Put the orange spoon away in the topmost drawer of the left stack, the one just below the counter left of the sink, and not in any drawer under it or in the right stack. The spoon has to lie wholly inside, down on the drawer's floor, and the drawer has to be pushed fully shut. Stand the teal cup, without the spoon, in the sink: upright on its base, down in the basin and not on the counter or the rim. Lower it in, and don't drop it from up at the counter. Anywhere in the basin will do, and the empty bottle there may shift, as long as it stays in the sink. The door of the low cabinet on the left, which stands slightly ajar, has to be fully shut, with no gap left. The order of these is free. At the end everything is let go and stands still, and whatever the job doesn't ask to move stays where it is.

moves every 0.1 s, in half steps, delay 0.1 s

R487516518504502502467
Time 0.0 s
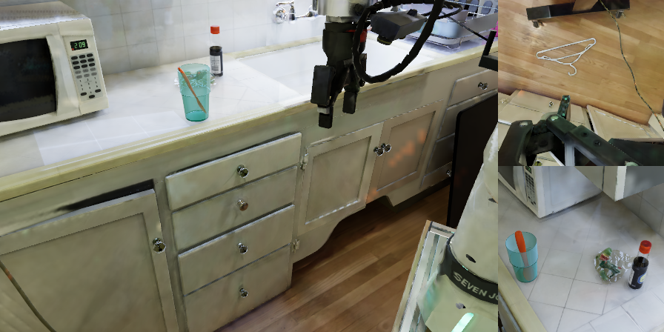C534 R539579397503599486439490421088e623485326

R476530535507506504467
R453558568513512509470
R439582593517516511481
R428602614521520512490
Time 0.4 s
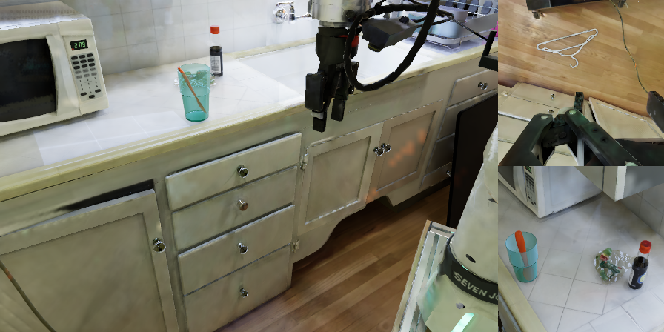C534 R535582402499599490438491422060e619483329

R424614628522522511500
R423618634524522510500
R421620637524522510500
R418618640524522510500
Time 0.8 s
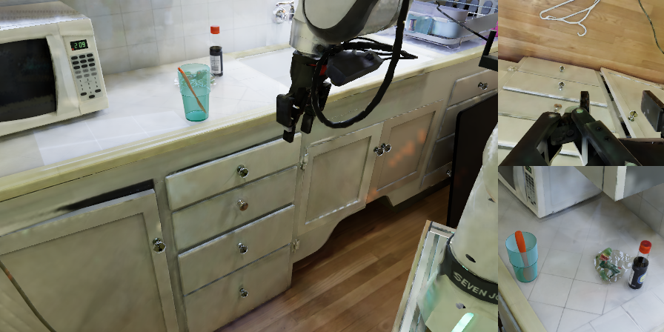C534 R523597418490599502431495428055e604477342

R413616645523524511500
R410618647523524511500
R408620646523524511500
R412616639523522511500
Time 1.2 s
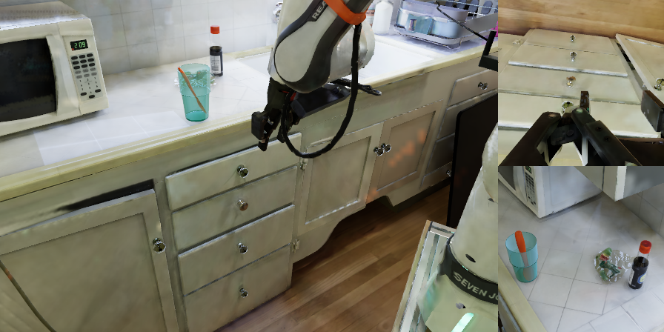C534 R512612436484597516424498435055e582476359

R412612633522520513500
R427592609517516511500
R437572587513514509500
R454544558510510507500
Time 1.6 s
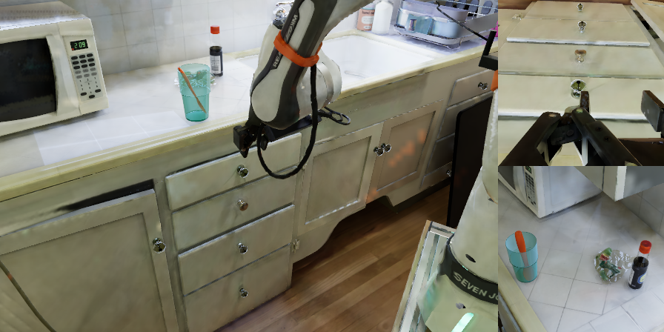C534 R502628452481594527418500442055e561485375

R467518535506506505500
R480502519505504504500
R487494514
R491492509
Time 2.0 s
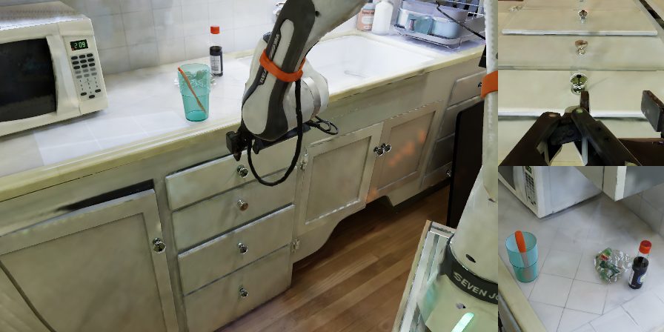C534 R498633457481593530417501444055e555490380

R492492507
R495496506
R496498503
hold
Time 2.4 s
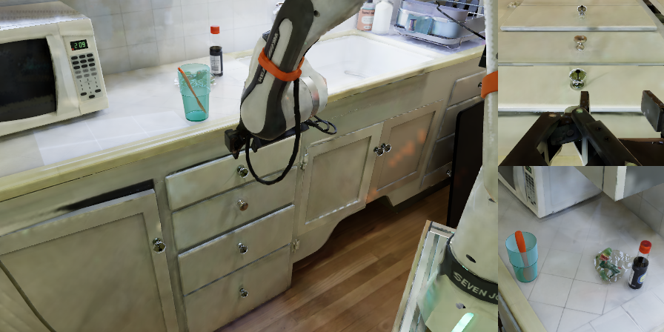C534 R497631458479593531416500445055e554490380

hold
hold
hold
R503518513
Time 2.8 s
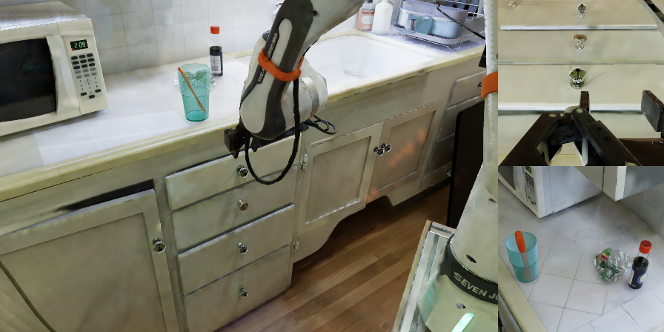C534 R497631458479593531416500445055e554490381

R502536523
R504568546496500498500
R505594567
R503616584495498497500
R502630592496496498500
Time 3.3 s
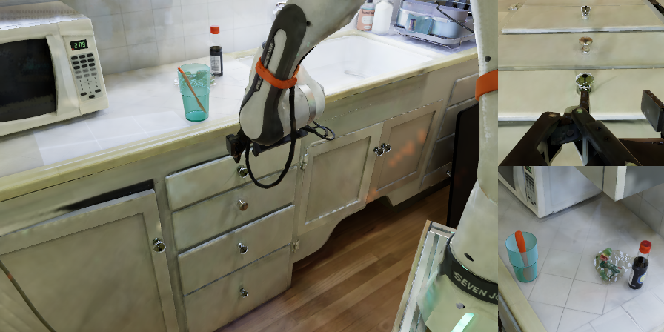C534 R498639463481593531415500447055e551496387

R492624581496494498500
R483612565498494499500
R475590546500494500500
R473568533499494502500
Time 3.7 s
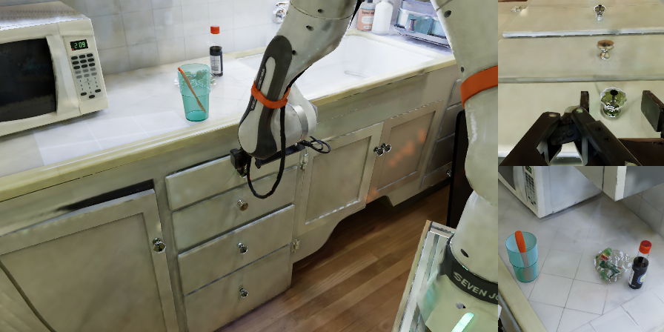C534 R500656473483594529415501448055e547509399

R476540522501494503500
R484518514501494503500
R490504511
R495498506
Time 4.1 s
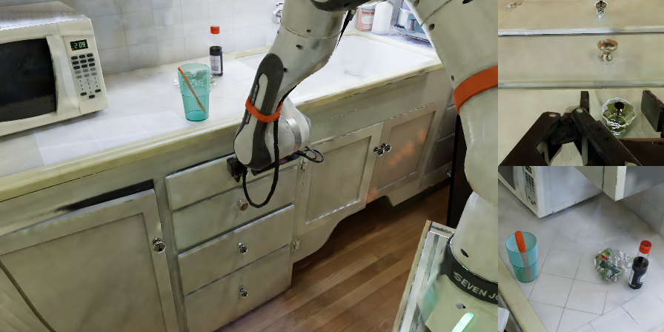C534 R497664476483594530415501447055e544516403

R496496505
R496496503
R499498502
hold
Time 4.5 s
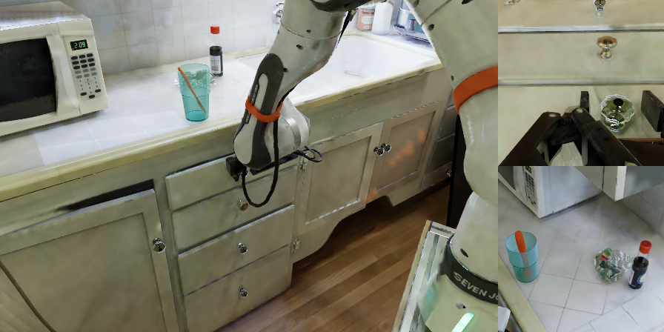C534 R497663476482594530415501447055e544517403

hold
hold
hold
hold
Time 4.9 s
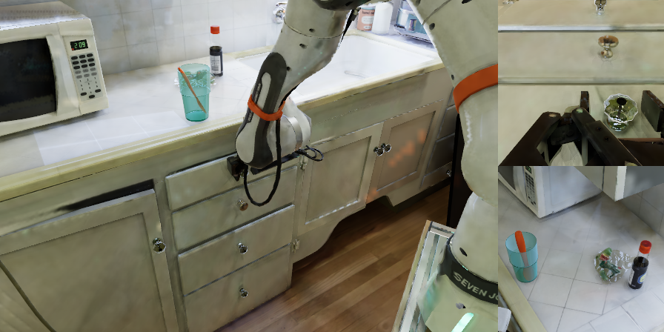C534 R497663477481594529416500445055e546517404

hold
hold
hold
hold
R501498498498500499460
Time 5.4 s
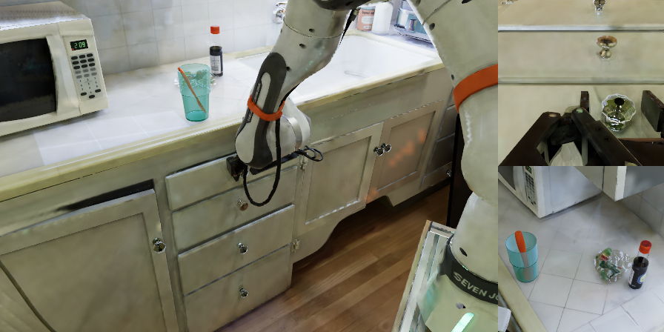C534 R497663477481594529416500445055e546517404

R499498497498500499460
R500498496498500499460
R500500496498500499460
R500500496498500499468
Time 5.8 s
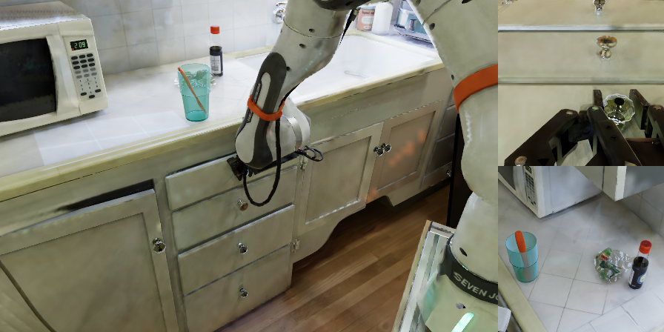C534 R497663477481594529416500445032e546517404

R502500496498500499472
R515500478496500498472
R527500458495500497472
R551500423494500495490
R573500387490500493490
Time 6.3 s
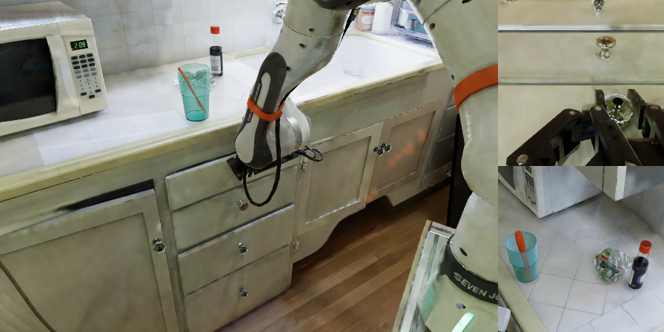C534 R497663476481594529417500445028e546516404

R593500356487500491490
R606500338485500490490
R612500330484502488490
R613500328484502488490
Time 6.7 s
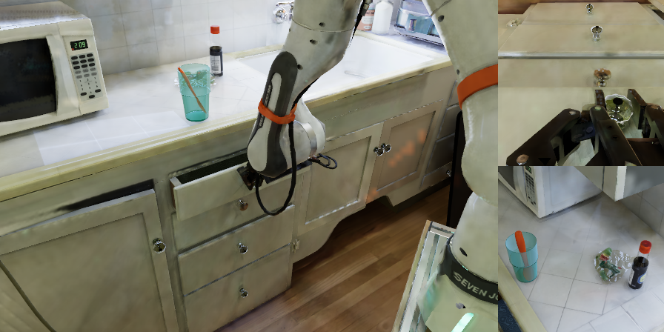C534 R504663465482595526417500445028e548511402

R610500331484502488490
R606498338486502488490
R589498363487502491490
R576498386490504493490
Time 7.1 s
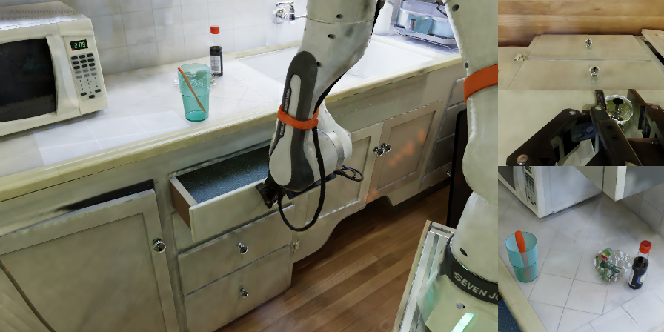C534 R518663443487597520417500444028e550504397

R552498421494504495490
R534498450495504496490
R519498469
R514498480
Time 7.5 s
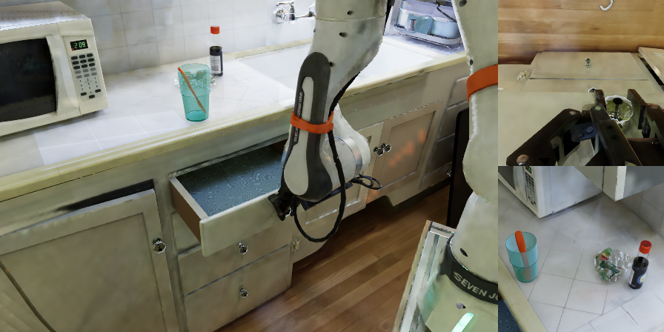C534 R525663433489598516417500444028e551501395

R511498483
R511498483
R511498483
R510498485
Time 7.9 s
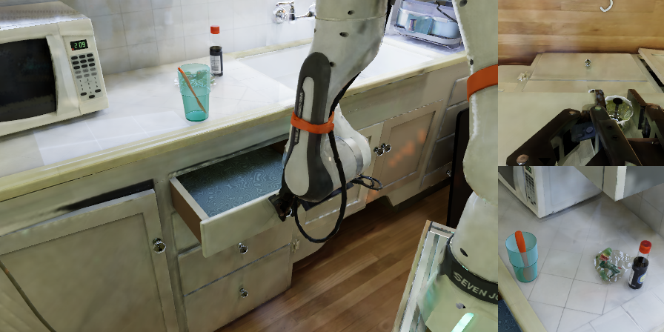C534 R525663433489598516417500444028e551501395

R507498490
R503498495
hold
R497498505
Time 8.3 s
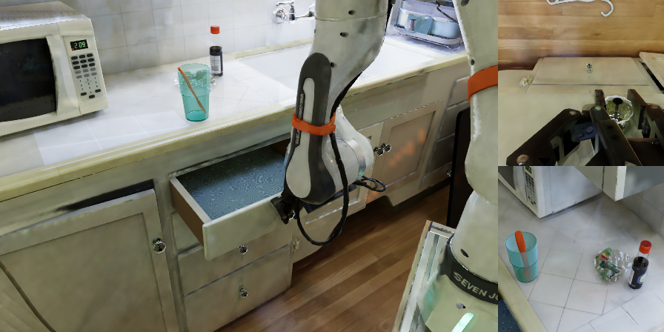C534 R526663430490598516417501444028e551501394

R496498507
R496498507
R496498507
R496498507
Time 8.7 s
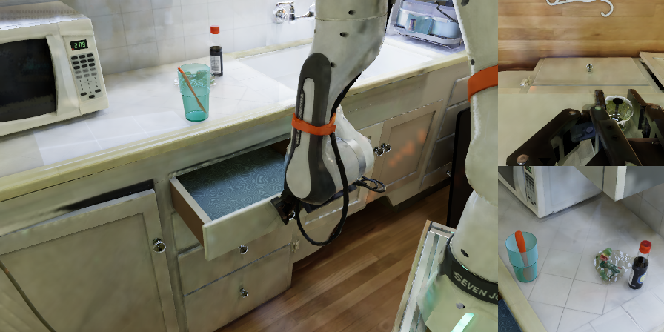C534 R527663430490598516416500445028e551501394

R496498507
R496498507
R496498507
R498498504501500503520
R500500500501500503520
R500498500501500503520
R500500500502498501512
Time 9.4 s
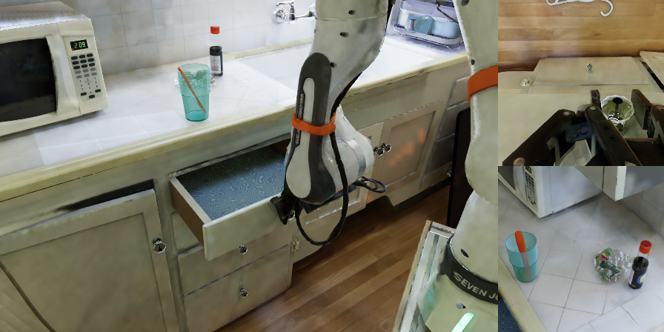C534 R527663430490598516416500446041e551501393

R503482499
R504466495
R505430494
R509400491
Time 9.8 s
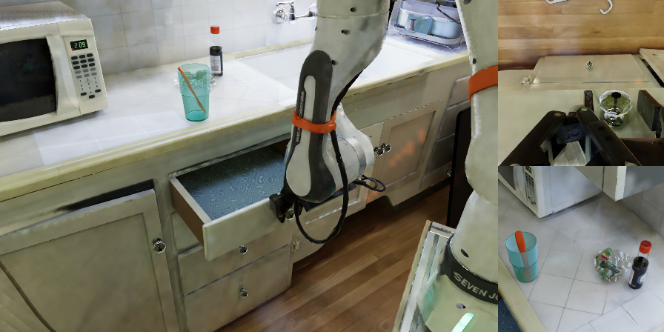C534 R526661431489598517415500447048e553498392

R499366497498490499500
R488340505498484499500
R469332523501472498500
R453332537501462498500
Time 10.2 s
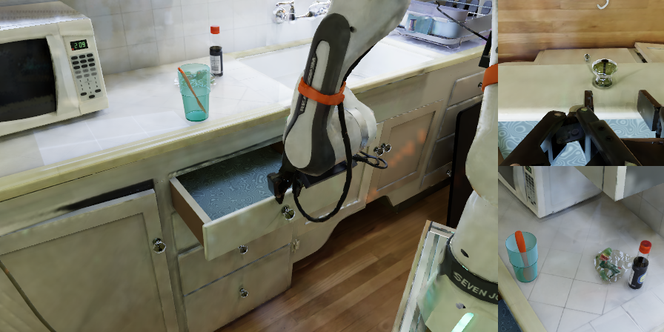C534 R523645432488598516416499445048e562487381

R444340551503454499500
R439350561503452499500
R435358568502452501500
R430366570500452500500
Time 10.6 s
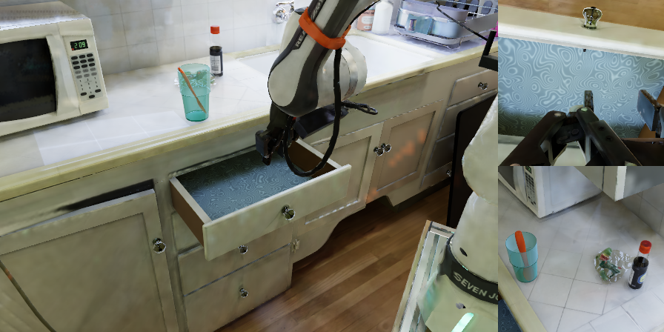C534 R514620439484598516428499431048e574478365

R426370573500452500500
R424372574501450498500
R422374578501450498500
R420374581500450500500
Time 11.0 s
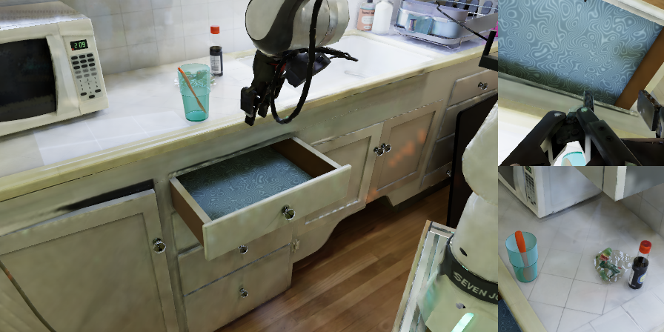C534 R503599448480597513444500417048e578476360

R415382587500446500500
R409390596502442501500
R397414610502434501500
R388438623502428501500
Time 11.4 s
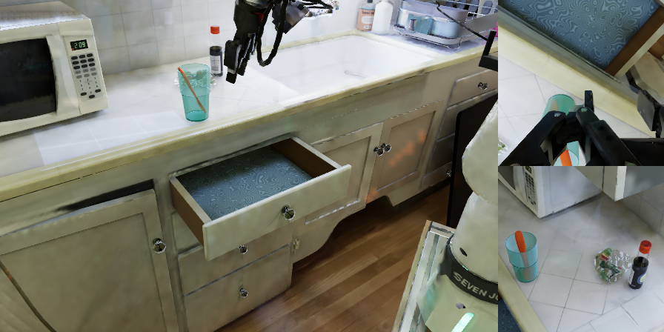C534 R492579455476597510462500407048e578476361

R379480637502422501500
R375514646502416501500
R379542646502418501500
R386556642499422502500
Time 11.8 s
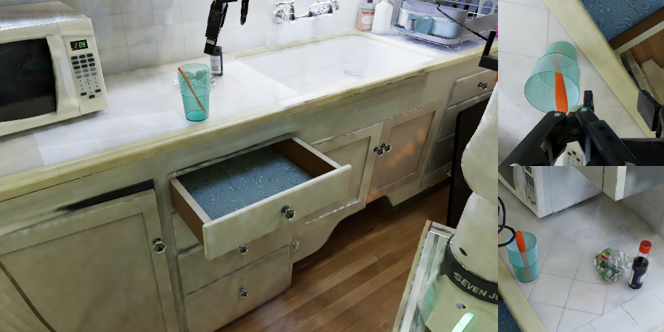C534 R476568470473596503501503400048e567483375

R405554621499436502500
R424544601498450504500
R450532574500466504500
R471522550500478504500
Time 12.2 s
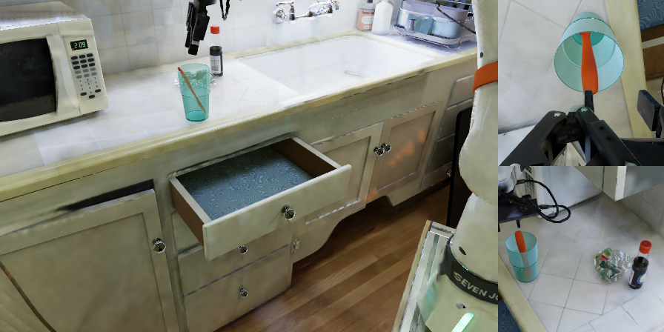C534 R463573483473596495529503404048e556496392

R485518535499486502500
R495516524499490502500
R498518521499492502500
R501520521500492500500
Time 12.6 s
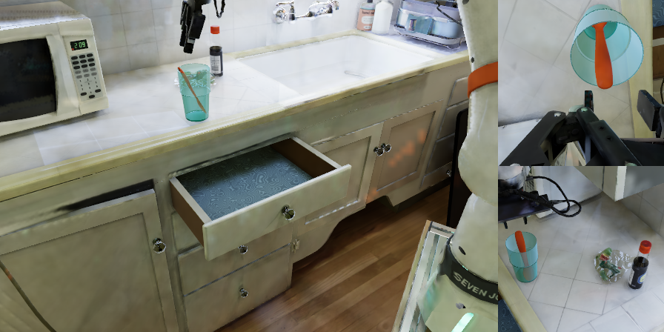C534 R460573486472596494533504406048e553501396

R502522519500494500500
R500518513
R499510506
hold
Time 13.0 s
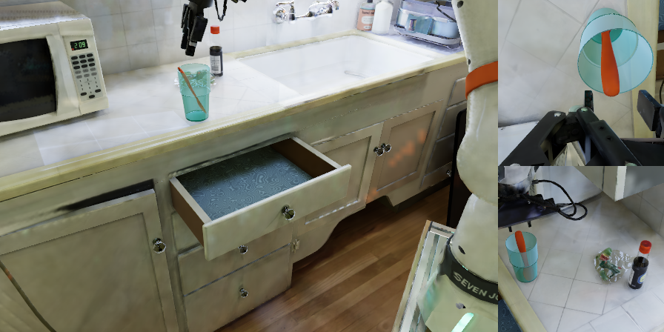C534 R461576489472596493536503407048e553503398

R499496497
R502494496
R504496497
R505498498
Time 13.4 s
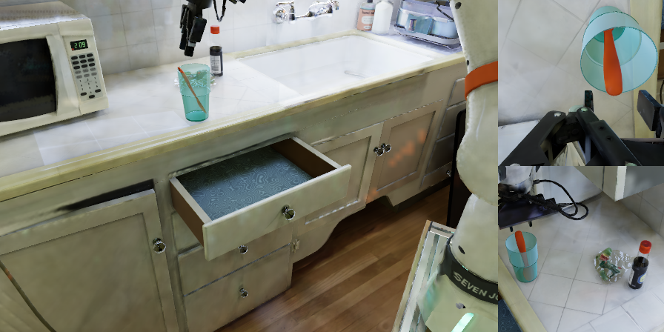C534 R460576489472596493536504407048e553504399

R506498496
R506500496
R506500496
R506500496
R506498496
R504500495
R504500495
R504502497
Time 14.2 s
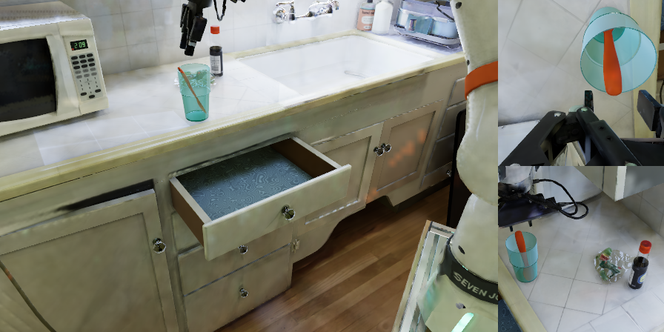C534 R460575489472596493537504407048e553504398

hold
hold
hold
hold
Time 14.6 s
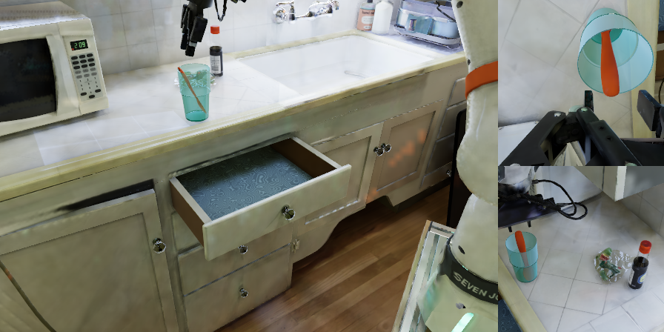C534 R461575488472596493537503407048e553503398

hold
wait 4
R502518501499502502483
R505536498497504501483
R506550496497504501486
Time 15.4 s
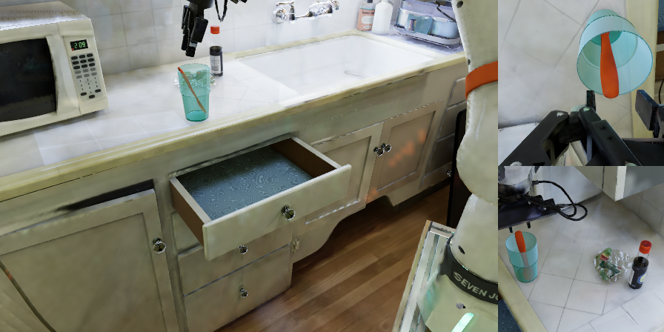C534 R461576488473596492536503407040e553503398

R504558497
R496554498500504504500
R492550498
R487544498
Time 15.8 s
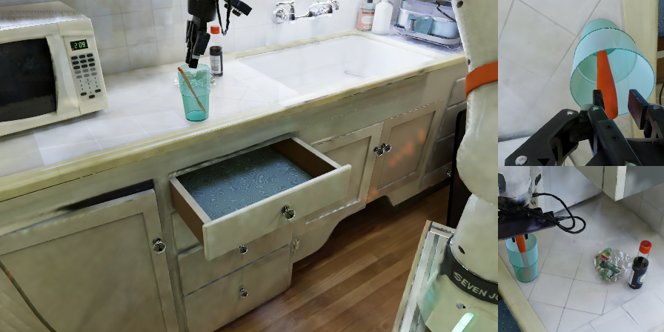C534 R463584488474596492534502406031e553503398

R483538498
R479534498
R476534499
R473534500
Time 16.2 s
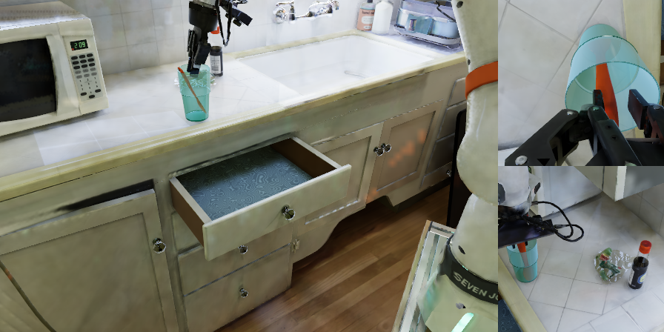C534 R463589487474596493534502406031e553503398

R472536502
R474528503499500506500
R478520505499500506500
R479512506499500506500
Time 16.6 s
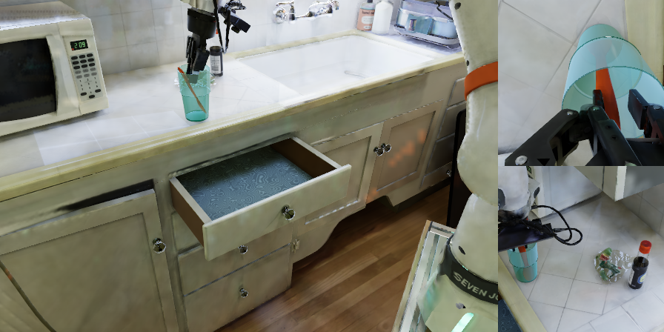C534 R462593486474596493534502406031e552504398

R479508506499500506500
R479506506499500506500
R479506506499500506500
R481506506499500506500
R484506505
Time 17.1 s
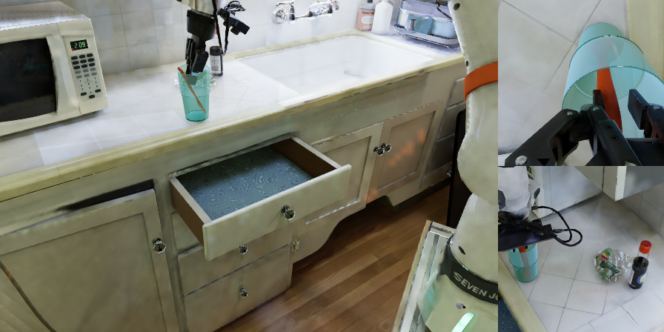C534 R462594486474596493533502406031e552504399

R488502505
R493500505
R496498505
hold
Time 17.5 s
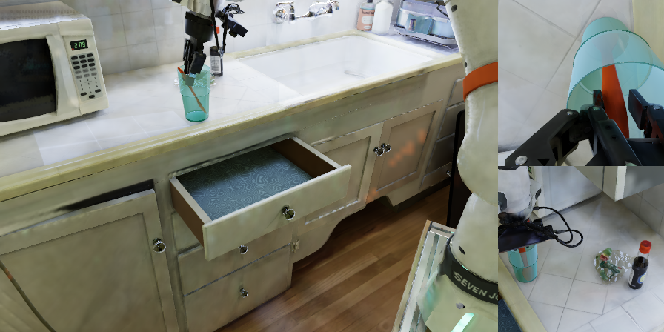C534 R460595487472596493533502406031e551506399

hold
hold
R504498497
R504500497
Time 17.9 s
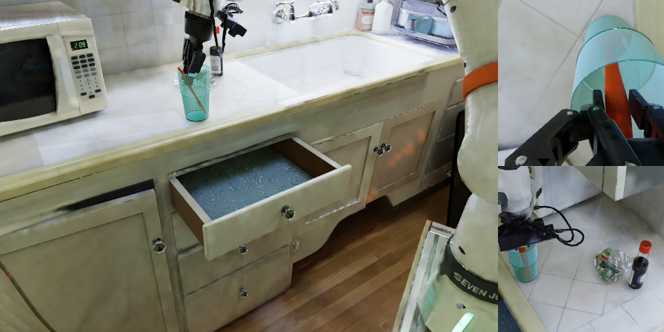C534 R459594487472596493533503406031e551506400

R504500497
R504500497
R504500497
R504500497
R504498497498500499469
R504498497498500499469
R504498497498500499472
R504498497498500499478
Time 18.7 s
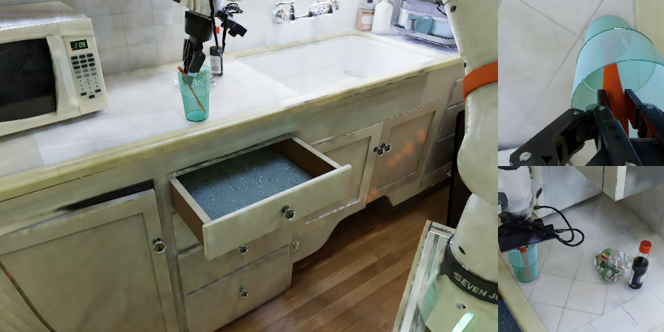C534 R459594487472596493533503406022e551506400

R500478496498500499478
R495460493500500500478
R489428490
R486404487
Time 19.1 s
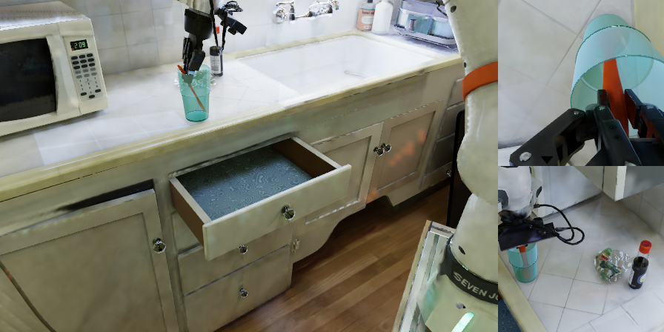C534 R459592487471596492534502406022e551506399

R487374485
R487354485
R489348486
R489348490503504495490
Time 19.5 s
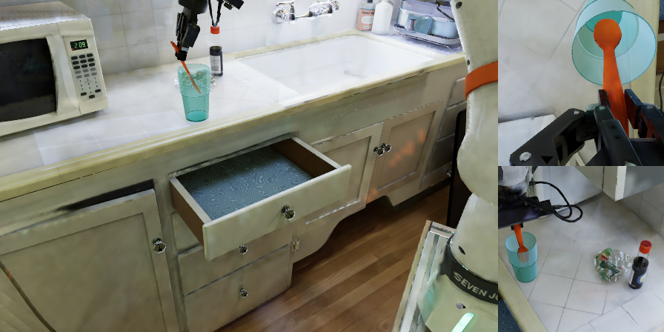C534 R456575485470595491535502406022e552503398

R492380494503504495490
R493410501504504493490
R496454505504504493490
R496486509504506493490
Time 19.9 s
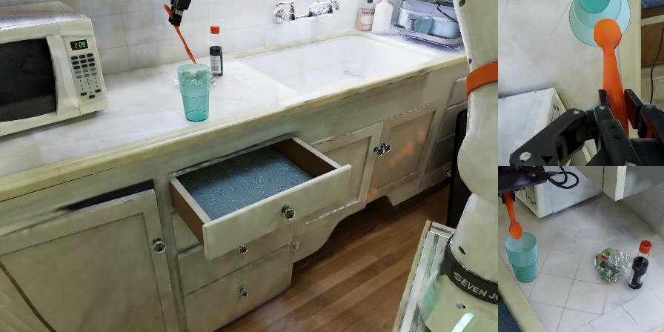C534 R456555483469595490536501407022e552502397

R494506513505506494490
R494512513505506494490
R495510511505504494490
R493506510505504494490
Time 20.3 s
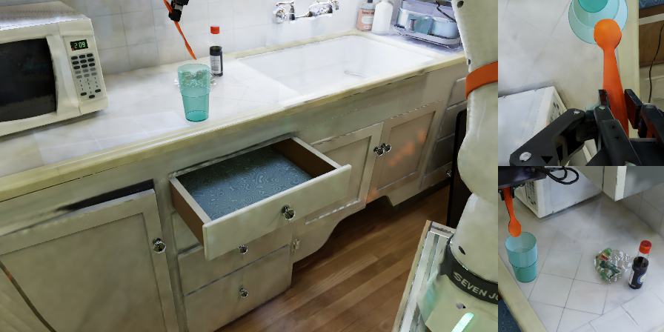C534 R456554483470595490535501406022e552503397

R494502508504504495490
R496502505
R500500504
R503500504
